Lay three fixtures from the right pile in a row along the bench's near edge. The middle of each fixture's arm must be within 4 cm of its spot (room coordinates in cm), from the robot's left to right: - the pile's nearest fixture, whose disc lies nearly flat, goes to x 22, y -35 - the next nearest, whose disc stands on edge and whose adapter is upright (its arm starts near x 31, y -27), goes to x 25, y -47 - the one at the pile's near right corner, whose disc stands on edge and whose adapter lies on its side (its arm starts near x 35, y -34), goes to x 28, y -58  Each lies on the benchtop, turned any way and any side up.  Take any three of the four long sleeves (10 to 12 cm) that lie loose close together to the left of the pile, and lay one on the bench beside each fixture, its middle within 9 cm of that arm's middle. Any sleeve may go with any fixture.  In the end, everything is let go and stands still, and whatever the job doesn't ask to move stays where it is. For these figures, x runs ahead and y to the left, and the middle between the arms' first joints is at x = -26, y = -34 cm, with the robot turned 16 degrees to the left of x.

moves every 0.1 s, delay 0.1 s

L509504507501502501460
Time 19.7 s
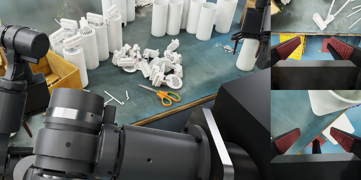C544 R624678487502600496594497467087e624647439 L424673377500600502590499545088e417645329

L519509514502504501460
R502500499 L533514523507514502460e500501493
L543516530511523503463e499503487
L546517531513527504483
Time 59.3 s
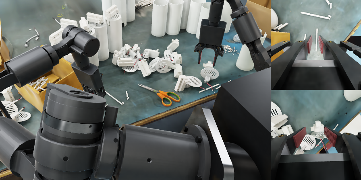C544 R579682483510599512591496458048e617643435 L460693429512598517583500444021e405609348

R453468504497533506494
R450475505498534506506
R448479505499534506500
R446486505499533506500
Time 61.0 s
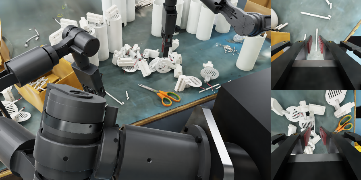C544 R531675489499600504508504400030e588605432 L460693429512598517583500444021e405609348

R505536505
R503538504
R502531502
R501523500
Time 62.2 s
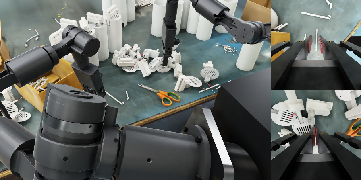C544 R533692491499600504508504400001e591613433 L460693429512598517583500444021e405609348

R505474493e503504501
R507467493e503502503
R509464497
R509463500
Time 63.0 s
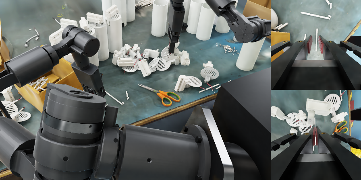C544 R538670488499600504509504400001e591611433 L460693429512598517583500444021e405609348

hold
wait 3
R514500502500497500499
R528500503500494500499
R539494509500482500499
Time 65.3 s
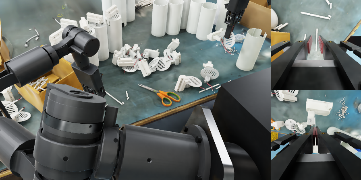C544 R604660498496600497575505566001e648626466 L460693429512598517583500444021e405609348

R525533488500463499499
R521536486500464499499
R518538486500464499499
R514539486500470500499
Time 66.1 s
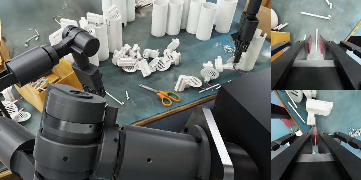C544 R617687489499600496500504600001e674638458 L460693429512598517583500444021e405609348

R502517494
R501509497500500500531
R500503498500500500531
R500500499500500500526
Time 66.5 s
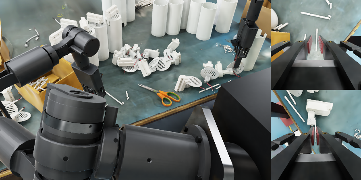C544 R618692488500600496499504600014e676641455 L460693429512598517583500444021e405609348

R500500500500500500508
hold
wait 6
R499484501 L502509500500502501500
R498468502 L504517500500504501500
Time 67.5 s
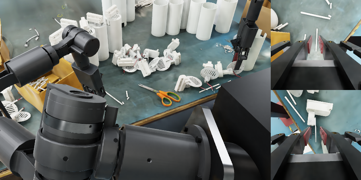C544 R617691487500600496499504600031e675640456 L460693430511598517582500443021e405609348

R485455507 L505518500500504500500
R475450511 L505516501
R472460512 L503514501
R475473511 L503512501
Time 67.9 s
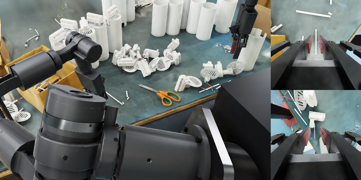C544 R611675490499600496498504600031e667632463 L462699430512598517580501440021e406612349

R486487506 L501508501
R495495502 L501506500
Re504496502 L500503500
Re505496502
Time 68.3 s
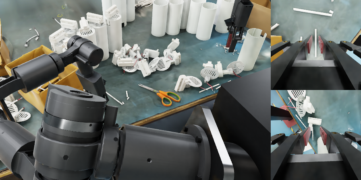C544 R606670492499600496498504600031e662627466 L463703430512598517580501440021e407613349

hold
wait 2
L501501500
L500502500
L500503500
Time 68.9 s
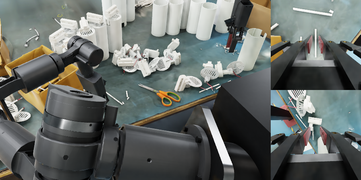C544 R606670492499600496498504600031e662627466 L463703430512598517580501440021e407613349

L500503500
L500502500
L500500500
hold
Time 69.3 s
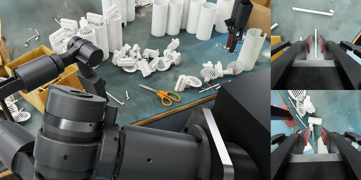C544 R606670492499600496498504600031e663627466 L463703430512598517580501440021e407613349

L500500500
L499499499
L500498499
hold
L500500500500500500479
L500500500500500500479
L500500500500500500488
hold
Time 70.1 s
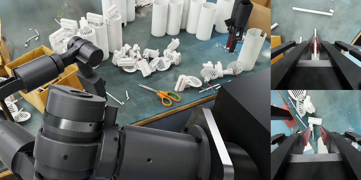C544 R606670492499600496498504600031e663627466 L463703430512598517580501440006e407613349

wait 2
L503491499
L507481499
L509475500
L509474501
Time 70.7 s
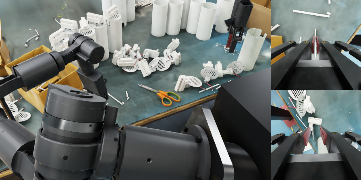C544 R606670492499600496498504600031e663627466 L464699429512598516580500440006e407612350

L505484501
L502494501
hold
hold
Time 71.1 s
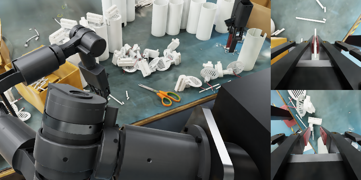C544 R606670492499600496498504600031e663627466 L466693430512598517580501440006e408610352

hold
L515501503
L529501506501501501496
L549500511503506504496
L561498515505509507496
L569496516507512508496
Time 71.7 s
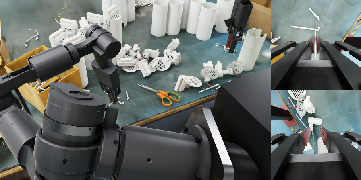C544 R606670492499600496498504600031e663627466 L479694433509598519578505438006e415612359

L569494516508512509496e554507537
L569495515508512508496e558507533
L571496514508512507496
L570497512509512507496
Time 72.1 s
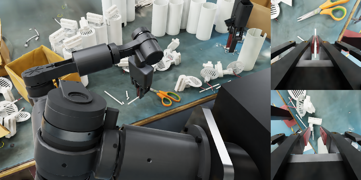C544 R606670492499600496498504600031e663627466 L506692440501596529566521427006e437614374

L570498511510512507496
L570500510510512507496
L569502509510512507496
L565505507509511506496e557505503
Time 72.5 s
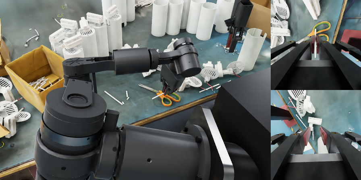C544 R606670492499600496498504600031e663627466 L533692445497591542550537422006e460613381

L560507505508510504496e552506499
L552510503506507503496
L545512502505506502496
L535513502503504501496
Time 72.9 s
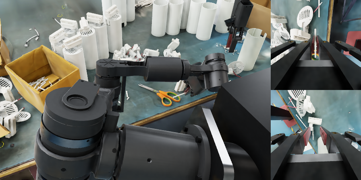C544 R606670492499600496498504600031e663627466 L556695447498586551539548421006e480614382

L527514503
L516512504e520494498
L509511504e512493500
L503506503501500501514
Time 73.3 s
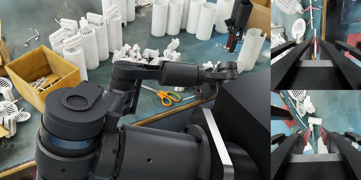C544 R606670492499600496498504600031e663627466 L565700448499585553536549421006e489614380

L501502501501500501513
L500500500500500500512
hold
hold
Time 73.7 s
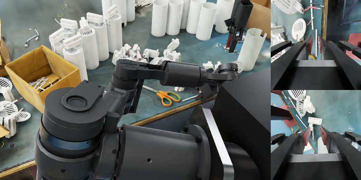C544 R606670492499600496498504600031e663627466 L565701449498584554536551422017e491613380

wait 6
L500489496
L499478492
L496461492
L492449492
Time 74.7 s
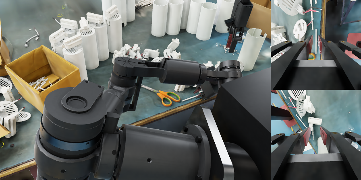C544 R606670492499600496498504600031e663627466 L565696446498585553536550421017e489611381

L489448494e484470512
L486452495e483470511
L487463497
L491473497
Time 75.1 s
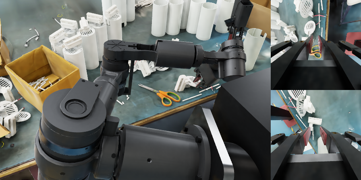C544 R606670492499600496498504600031e663627466 L561676444498585553536550421017e484601385

L496486499
L499495500
hold
hold
